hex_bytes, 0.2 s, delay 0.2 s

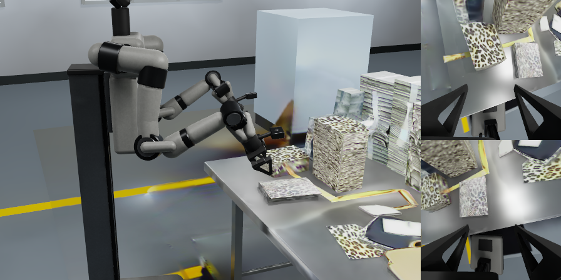R 189 647 1533, 51 82 24, 12 21 -97, 89. L 146 638 1914, 57 81 -10, 12 -21 -97, 89. Base. Camera 834, 0 34 94, 100 0 0

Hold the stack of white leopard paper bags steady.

80080080080080080001D8008008008008008000308687B7817
